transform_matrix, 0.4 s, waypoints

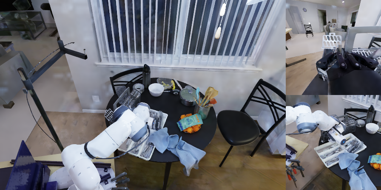R 633 -176 156, 55 81 -18, 83 -56 0, 15. Camera -482 -216 1399, 72 -12 -68, -17 -99 0
matrix: 0.101 0.828 0.552 0.633 0.147 -0.561 0.815 -0.176 0.984 -0.001 -0.178 0.156; gripper: 0.015

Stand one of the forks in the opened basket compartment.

matrix: 0.101 0.821 0.562 0.633 0.138 -0.571 0.810 -0.178 0.985 -0.004 -0.171 0.159; gripper: 0.000
